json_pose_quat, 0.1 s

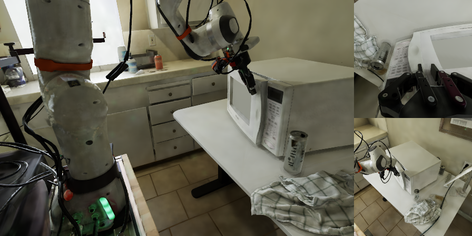R 634 84 265, 35 -19 -92, 48 88 0, 26. Camera 57 -482 516, 35 84 -42, 90 -42 -9
{"arm": {"position": [0.634, 0.084, 0.265], "rotation": [0.199, 0.241, 0.948, -0.052], "gripper": 0.026}}

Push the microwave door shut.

{"arm": {"position": [0.669, 0.082, 0.266], "rotation": [0.211, 0.236, 0.947, -0.052], "gripper": 0.027}}
